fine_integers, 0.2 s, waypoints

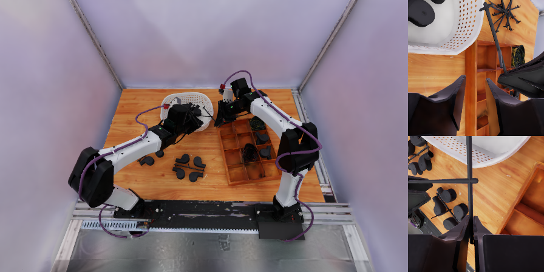R 372 -39 155, 18 67 -72, 42 -72 -56, 5. L 362 48 170, 77 -36 -52, 11 -73 67, 24. Camera -110 -2 853, 51 3 -86, 2 -100 -2
37242,-3879,15492,-23809,-4437,-4174,501,36208,4800,16951,22484,5405,10155,2367

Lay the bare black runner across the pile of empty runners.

40281,-7500,13123,-25070,-4287,-4429,0,38045,6523,17513,23816,5293,10438,2531
